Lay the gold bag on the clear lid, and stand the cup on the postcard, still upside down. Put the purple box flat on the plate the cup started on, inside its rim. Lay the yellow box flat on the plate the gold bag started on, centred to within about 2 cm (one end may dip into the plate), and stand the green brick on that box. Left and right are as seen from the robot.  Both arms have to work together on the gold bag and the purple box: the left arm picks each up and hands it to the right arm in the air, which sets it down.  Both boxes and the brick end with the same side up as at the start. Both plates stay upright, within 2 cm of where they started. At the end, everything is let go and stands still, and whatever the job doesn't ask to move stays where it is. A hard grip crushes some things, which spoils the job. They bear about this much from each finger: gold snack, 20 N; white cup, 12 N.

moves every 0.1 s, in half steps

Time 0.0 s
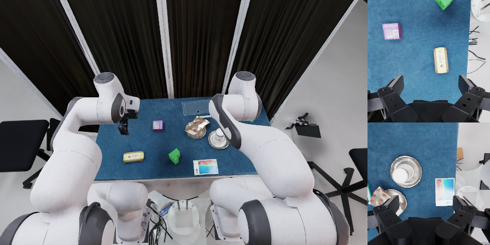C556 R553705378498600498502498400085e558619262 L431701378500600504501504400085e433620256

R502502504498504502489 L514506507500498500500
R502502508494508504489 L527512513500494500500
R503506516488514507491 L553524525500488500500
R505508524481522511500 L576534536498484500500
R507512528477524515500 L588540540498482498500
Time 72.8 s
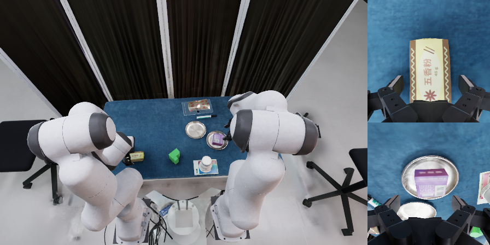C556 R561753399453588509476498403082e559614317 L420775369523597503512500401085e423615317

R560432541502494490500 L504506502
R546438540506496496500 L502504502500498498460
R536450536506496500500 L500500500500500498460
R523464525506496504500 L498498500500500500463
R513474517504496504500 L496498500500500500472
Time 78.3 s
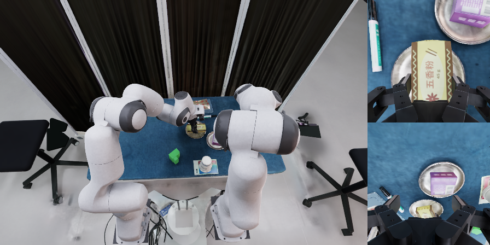C556 R569743406456589510478500403082e548615318 L518768417528596500503499400057e441635350

L502520504500498508490
L498522504500498508490
L496516504502498508490
L496512504502498508490
L498508504502498506490
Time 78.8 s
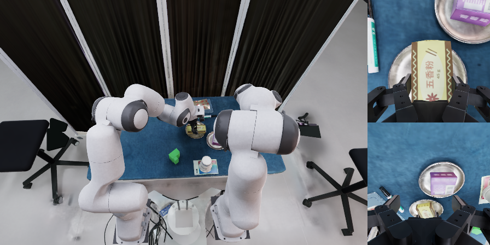C556 R569743406456589510478500403082e548615318 L518770417527596500503499400057e442637351

L498506504502498506490
L498506504502498506490
L498506504502498506490
L500504504
hold
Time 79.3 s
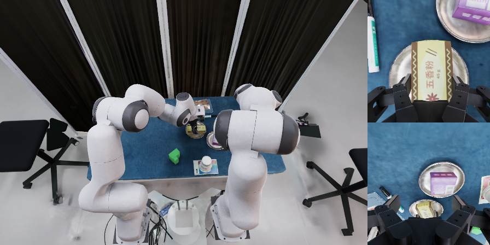C556 R569743406456589510478500403082e548615318 L518770417525597501504500400057e443637351

hold
hold
L496500500
L496500498
hold
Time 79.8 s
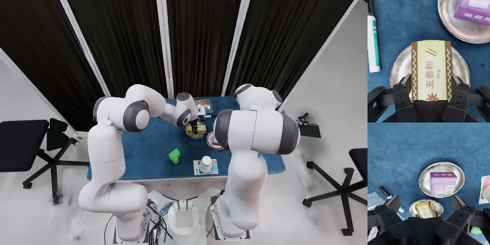C556 R569743406456589510478500403082e548615318 L518771418525597501504500400057e443637351

hold
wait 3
L498502502
L498504506
L498506506500500500521
L496506508500500500521
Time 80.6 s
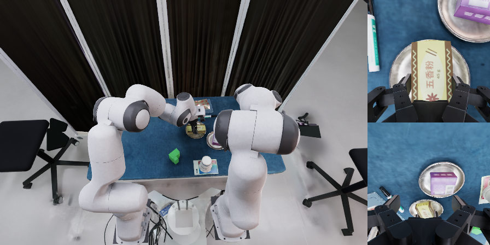C556 R569743406456589510478500403082e548615318 L518771418524597501504500400061e443637351

L498490506500500500521
L498474504500502500513
L490448490500508502500
L481424475502514502500
L464420450504526506507
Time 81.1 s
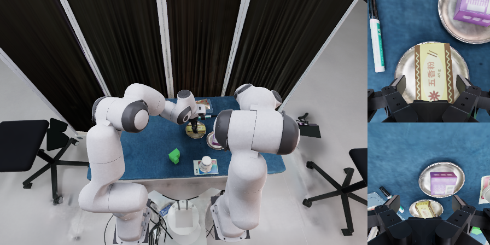C556 R569743406456589510478500402082e548615318 L518768419523597500503499400078e443636350

L447424429504534508507
L442446423504532508500
L434460411504534508500
L430470405504538508500
L436476411504536508500
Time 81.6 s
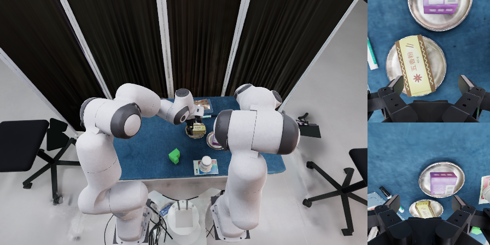C556 R569743406456589510478500402082e548615318 L511758409518598498481502402085e439626339

L432480407504538510500
L428480405506540510500
L434482413504536508500
L428484409506536510500
L424486408507538512500
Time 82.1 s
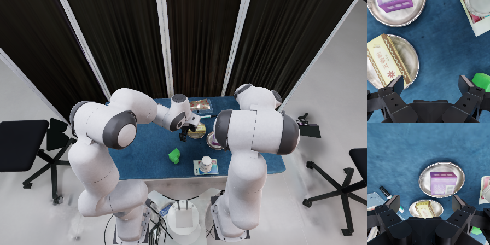C556 R569743405456589510478500402082e548615318 L503756395513599496459502409085e438620328

L428488417508534510500
L424494414507536512500
L424496414509538512500
L428500423509536512500
L431502431510532510500
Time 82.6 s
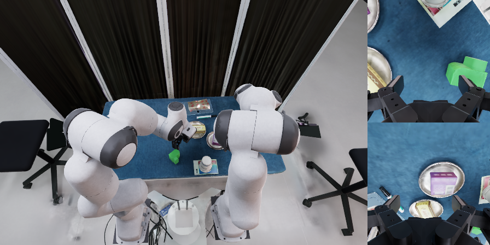C556 R569743405456589510478500402082e548615318 L496756383507600495442500419085e441615315

L437502443510528510500
L442502451510524508500
L452502460510520506500
L462502464510516504500
L467500470510514502500
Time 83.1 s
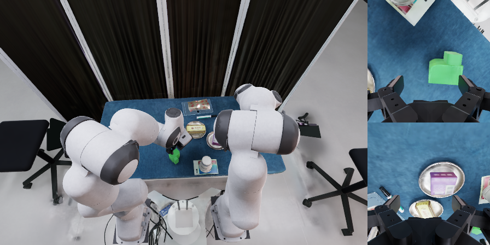C556 R569743405456589510478500402082e548615318 L488757374502600495430498428085e445613305

L471500477510512502500
L471500479510512502500
L471502481510512502500
L473502481508512502500
L475502485508508500500
